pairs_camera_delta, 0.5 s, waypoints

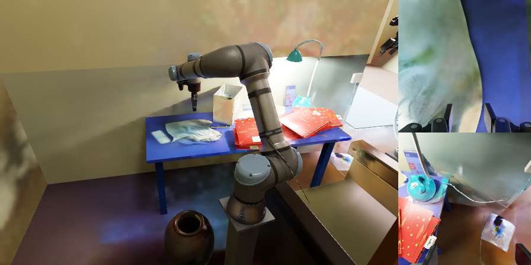R 1002 -422 1339, -18 51 84, 93 -19 32, 88. L -29 -150 1507, -1 85 53, -5 -53 85, 40. Camera 771, 0 -85 -53

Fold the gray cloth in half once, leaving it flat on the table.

L: position x=+13 y=+55 z=+61 rotation rx=+0.0 ry=-0.3 rz=-0.2 grip=+1
